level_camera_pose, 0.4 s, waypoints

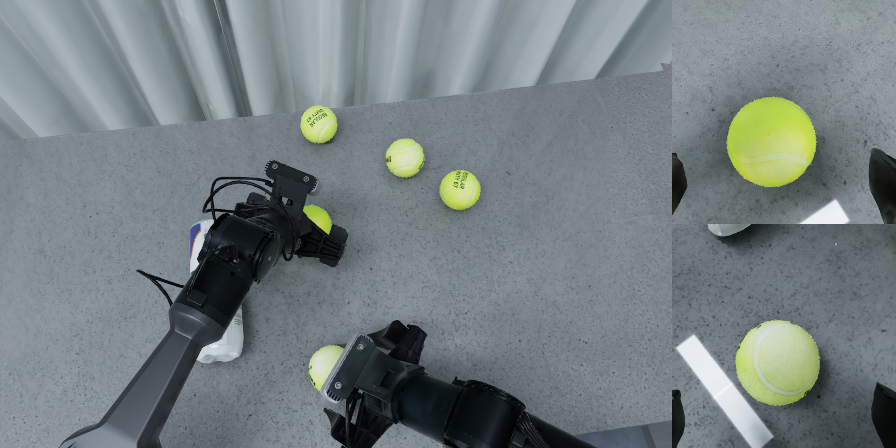R 23 635 81, -49 82 30, 52 0 85, 99. L -47 646 303, 23 83 51, 91 0 -41, 99. Camera 737, 0 91 42, 100 0 0
R506659270451582530552500585099 L488661326523583551591500459099

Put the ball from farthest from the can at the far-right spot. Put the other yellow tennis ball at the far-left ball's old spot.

R505660271452583529552501586099 L488659326523582553591500459100
